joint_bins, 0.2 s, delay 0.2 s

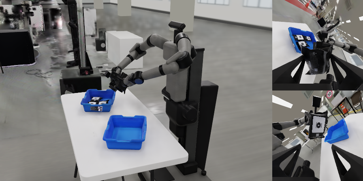R joints -27 66 -47 -102 80 16 -74, 378 -99 223, -4 99 11, 68 11 -73, 89. L joints -60 57 -74 -106 101 18 -32, 420 0 270, 17 -95 -25, -59 -31 75, 73. Camera 912 1701 854, -32 -88 -34, -94 34 0

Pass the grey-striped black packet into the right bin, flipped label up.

128 127 127 125 133 129 130 255 130 127 129 127 127 123 126 190
